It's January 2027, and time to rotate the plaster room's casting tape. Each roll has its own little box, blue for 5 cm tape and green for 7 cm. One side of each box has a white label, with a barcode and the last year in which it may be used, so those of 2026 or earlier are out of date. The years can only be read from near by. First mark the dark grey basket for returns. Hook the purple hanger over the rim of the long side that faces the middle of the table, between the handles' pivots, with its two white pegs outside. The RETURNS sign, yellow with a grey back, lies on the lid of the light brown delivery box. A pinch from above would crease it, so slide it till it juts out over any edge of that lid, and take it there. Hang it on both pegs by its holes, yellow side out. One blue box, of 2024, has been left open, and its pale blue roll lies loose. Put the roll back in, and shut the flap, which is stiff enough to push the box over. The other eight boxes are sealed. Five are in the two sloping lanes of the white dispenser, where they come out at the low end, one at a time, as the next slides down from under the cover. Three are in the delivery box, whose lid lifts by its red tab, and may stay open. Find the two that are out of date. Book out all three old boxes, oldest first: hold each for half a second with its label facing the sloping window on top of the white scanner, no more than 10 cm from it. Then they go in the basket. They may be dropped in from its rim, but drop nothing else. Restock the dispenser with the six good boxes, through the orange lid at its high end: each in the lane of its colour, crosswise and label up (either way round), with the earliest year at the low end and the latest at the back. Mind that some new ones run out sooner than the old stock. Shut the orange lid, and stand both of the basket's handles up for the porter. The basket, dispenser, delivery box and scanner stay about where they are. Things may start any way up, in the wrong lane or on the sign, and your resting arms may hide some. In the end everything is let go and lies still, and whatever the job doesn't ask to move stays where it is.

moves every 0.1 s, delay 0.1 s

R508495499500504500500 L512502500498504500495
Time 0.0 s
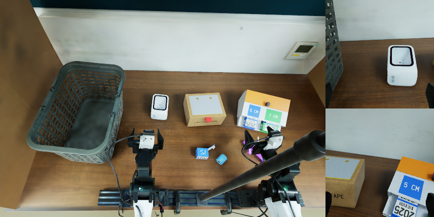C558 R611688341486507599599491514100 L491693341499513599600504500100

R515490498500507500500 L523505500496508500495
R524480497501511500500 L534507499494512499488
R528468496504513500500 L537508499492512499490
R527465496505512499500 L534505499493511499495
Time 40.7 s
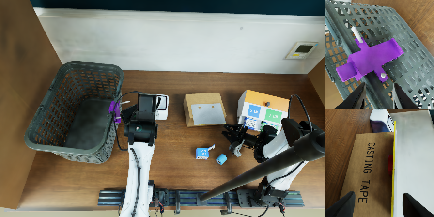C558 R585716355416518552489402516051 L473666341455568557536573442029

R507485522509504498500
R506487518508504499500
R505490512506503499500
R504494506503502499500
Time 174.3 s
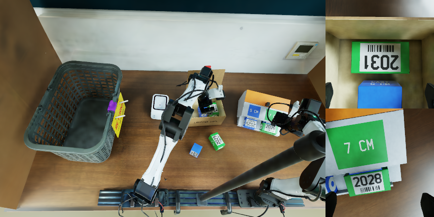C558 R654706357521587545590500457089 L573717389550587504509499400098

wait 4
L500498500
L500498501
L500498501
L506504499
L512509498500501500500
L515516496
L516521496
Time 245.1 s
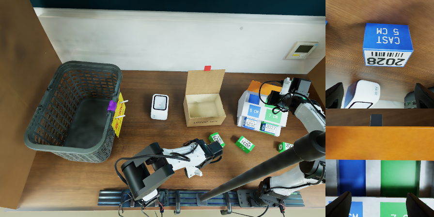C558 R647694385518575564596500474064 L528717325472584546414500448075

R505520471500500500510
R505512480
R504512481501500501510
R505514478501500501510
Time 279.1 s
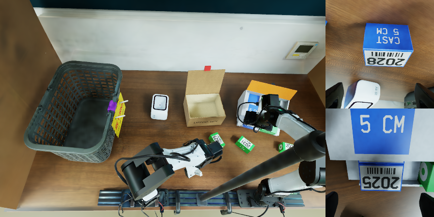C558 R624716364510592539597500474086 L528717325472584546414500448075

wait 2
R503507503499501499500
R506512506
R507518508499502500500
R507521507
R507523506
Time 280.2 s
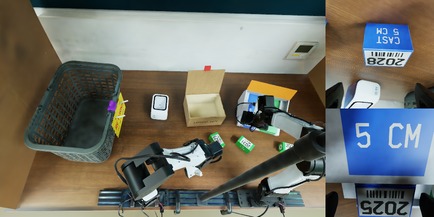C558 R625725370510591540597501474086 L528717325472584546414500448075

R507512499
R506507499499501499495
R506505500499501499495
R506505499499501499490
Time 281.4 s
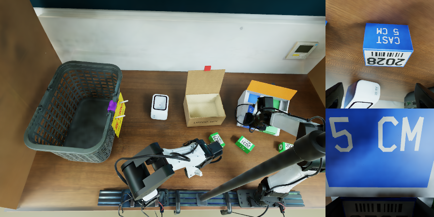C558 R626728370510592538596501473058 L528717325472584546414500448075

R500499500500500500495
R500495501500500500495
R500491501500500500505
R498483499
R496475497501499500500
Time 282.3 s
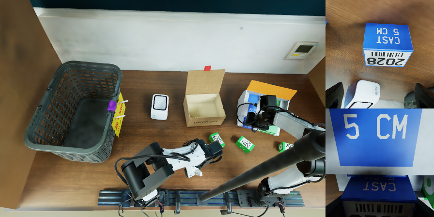C558 R626722366510593535597500474058 L528717325472584546414500448075

R496483507505500500500
R497483507505500500500
R496483507505501500500
R496483507505501500500
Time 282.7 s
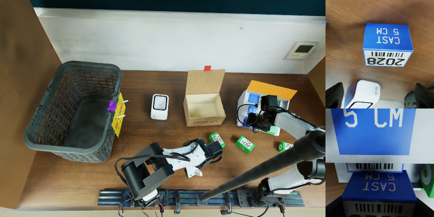C558 R626722364509594534597500474058 L528717325472584546414500448075

R497484508505500500500
R498486509505501500500
R500489508504501500500
R500492507503501500500
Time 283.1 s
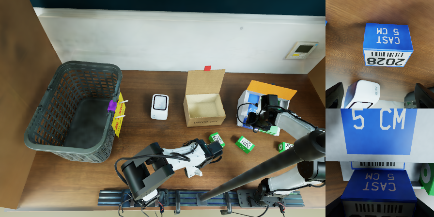C558 R625719365509593536597500474058 L528717325472584546414500448075

R500495505
R501496504
hold
R501505497
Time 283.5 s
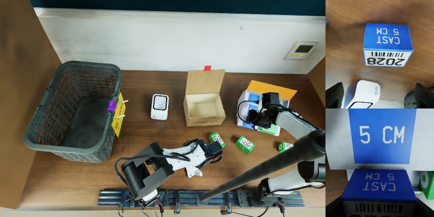C558 R625716367509592539597501474058 L528717325472584546414500448075

R501506496
R501506496
R501506496
R501506496
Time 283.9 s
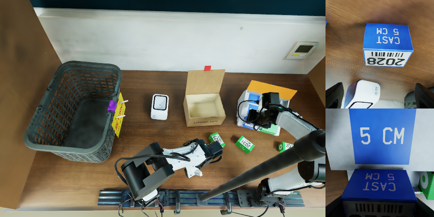C558 R625716367509591539596501474058 L528717325472584546414500448075

R501506496
R500506496
R498501494 L495499499501493496500
R496496491499499500500 L489499499502486492500
R488491491500497502500 L485499498503480489500
R481485491502494503500 L482500496504476487500
R470481494505491505500 L484501495503477487500
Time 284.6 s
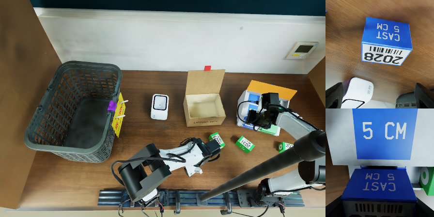C558 R624715366509591539597501475058 L525717326472585545421507439075

R461480494506488507500 L485501494503478487500
R462484493504488508500 L487501494502481489500
R460486492504486508500 L488502494502482490500
R458487491504485509500 L487502494501482490500
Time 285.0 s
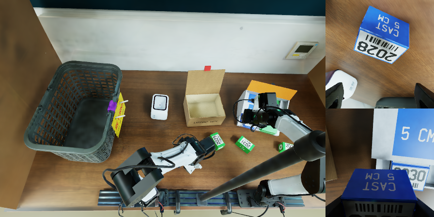C558 R614709366502588547599506486058 L522716325474586543436518425075

R457487491505484509500 L487502494501483491500
R455486491506483508500 L487502495501482490500
R453487490506482508500 L487502494501482490500
R456489490505482507500 L488502494501483491500
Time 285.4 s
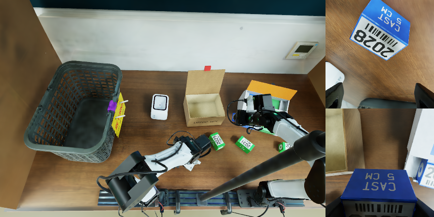C558 R603705364491586551599512498058 L519716325474588541449524417075

R456490489505482507500 L488502494502483490500
R455491488506481506500 L487503494502482490500
R458492487505481505500 L488503494501483490500
R458493487505481505500 L489502494501482490500
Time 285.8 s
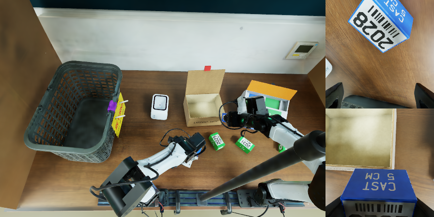C558 R588702362476581554597517518058 L514715325476589539468531410075

R456494486506480505500 L488502493501482490500
R460495486505481505500 L489502494501483490500
R460497485505480504500 L489503494501483490500
R457497485506480504500 L489503493501482490500
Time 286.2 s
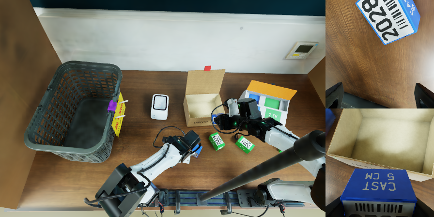C558 R577701360465577554593519533058 L511715325477590538484535408075

R460498485505481503500 L490504493501484491500
R459503485505480503500 L490503494501483490500
R458506486505480503500 L488503493501482490500
R461510485503481501500 L489503493501484491500
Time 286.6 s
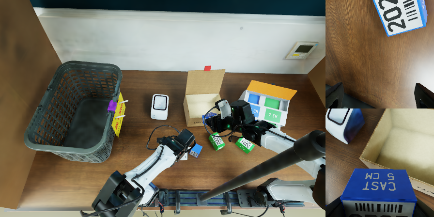C558 R562698358452569554584518552058 L507715324479591537505539408075

R461514484503480501500 L490503493501484490500
R459514486504480501500 L490504493501483490500
R461515485504481501500 L491503494500484490500
R460517485504480501500 L491504494500484490500
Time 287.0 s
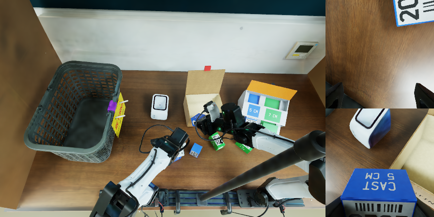C558 R550700356441563550573516566058 L504714324482591536524540411075

R459517486505480501500 L490504494501484490500
R461518486504481501500 L491504493501485490500
R460520487504480501500 L492503494501484490500
R458519490506480502500 L492503494501484490500
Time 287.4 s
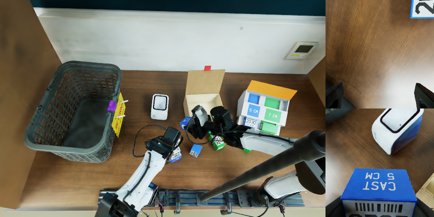C558 R539704354433560545563513577058 L500714324484592536539539417075

R459517491506480502500 L493504494501484490500
R458516494507480504500 L493504494501484490500
R456513497509479506500 L492504494501484489500
R457516497508480505500 L492504494501485489500
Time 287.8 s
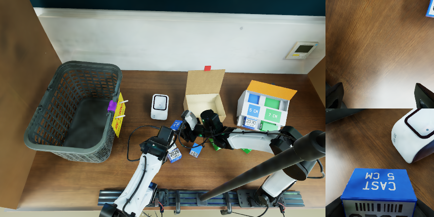C558 R526712353425554537548509587058 L496714323486592536557537427075

R460522495507480504500 L492503494501483488500
R461524496508480505500 L492504494502482487500
R471517496506484504500 L495504494501486490500
R479515494504486503500 L495504494501485489500
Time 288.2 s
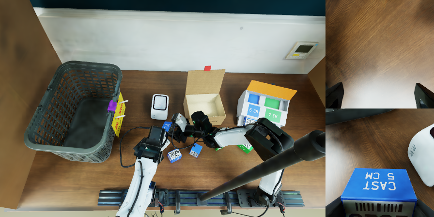C558 R516721355418549529535504594058 L492714323488592537573533440075

R481511495504488504500 L493503495502483487500
R483512497504490504500 L490504495502480486500
R488518495502491502500 L492504495503480485500
R491517494501493501500 L493503495503480484500
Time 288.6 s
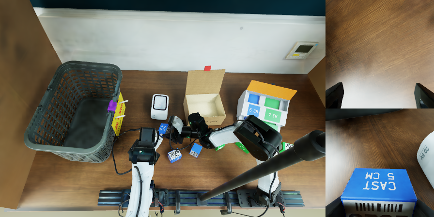C558 R512726355415546525529501596058 L487713322490592538586527457075

R491513495501493501500 L493503496504479484500
R491509496501494502500 L493502497504479484500
R491509496501494502500 L494502497504480484500
R492506496501495501500 L494502498505480484500
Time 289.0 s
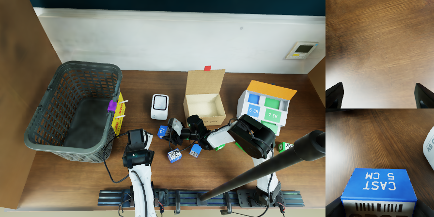C558 R512731355414546524528501596058 L482713321492592539597516481075

R493504496501495501500 L494502499506480484500
R494504495500495501500 L499502500504487488500
R494504495500495500500 L503501501503494492500
R494504495500495500519 L505501502503498495500
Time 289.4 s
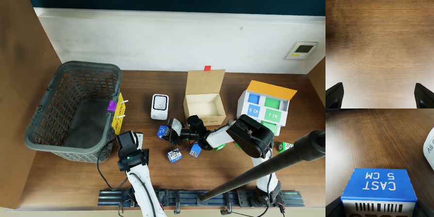C558 R511731355414545524527501596058 L479713320495591541600505501075

R494504495500495500519 L504501502502499496500
R495504495500496500511 L504502501502499497500
R498505495499497500500 L503502501501499497500
R499504497 L502501501
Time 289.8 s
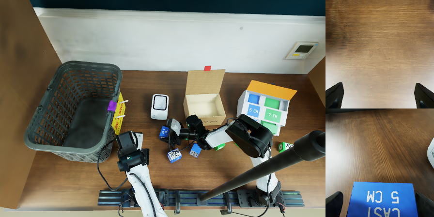C558 R510731355413544522525500597076 L479713320497591541600503501075

hold
R507497501
R513495502
R518491500
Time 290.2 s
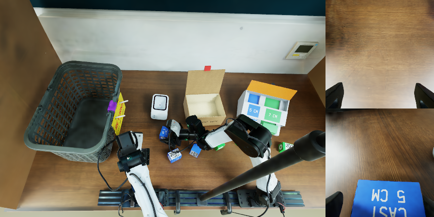C558 R510732353412544519522501598076 L480714320498591542600501502075

R521487499
R520478500
R517470502502502501500
R515471502502502501500
